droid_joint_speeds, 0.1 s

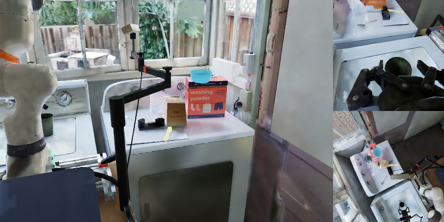R joints -18 19 40 -134 -51 99 -20, 390 -18 130, -20 -77 -61, -97 24 1, 88. Camera -921 -194 565, 89 -30 -34, -32 -95 0

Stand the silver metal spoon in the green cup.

[-0.10, -0.11, 0.00, -0.06, 0.04, 0.11, -0.05, 0.05]
